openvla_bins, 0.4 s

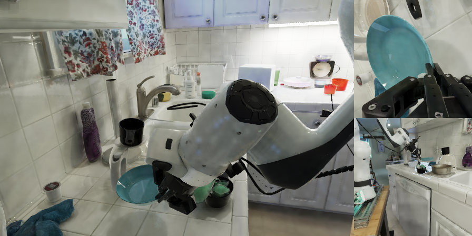R -35 180 531, -38 59 72, 57 76 -32, 2. Camera 464, -5 -93 -35

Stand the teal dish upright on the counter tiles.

122 157 129 127 121 124 0
